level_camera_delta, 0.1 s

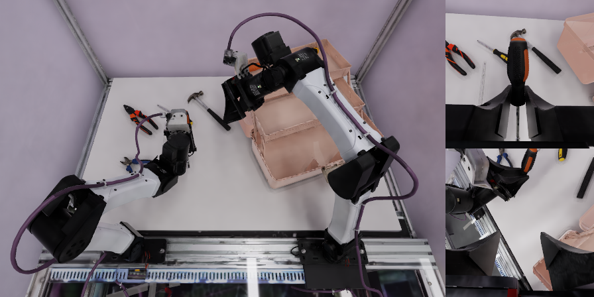R 15 567 449, -72 68 13, 51 40 76, 70. L -141 711 485, 1 25 97, 100 -5 0, 23. Camera 858, -2 86 51, 100 2 0

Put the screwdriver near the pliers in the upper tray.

R490491501503498504501 L573421473523500456477
